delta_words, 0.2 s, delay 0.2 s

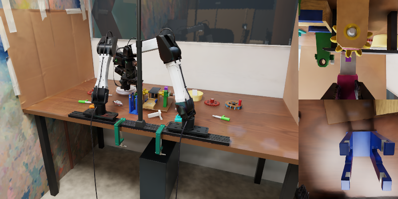R -104 423 1247, 0 98 20, 92 8 -39, 79. L -62 447 1451, 83 49 -27, 30 3 95, 17. Camera 575, 0 36 93, 100 0 0

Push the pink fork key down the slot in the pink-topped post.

R right 15 down 9 away 12 tipaway 2 tipright 5 open 1 L right 2 up 1 tipright 1 close 17
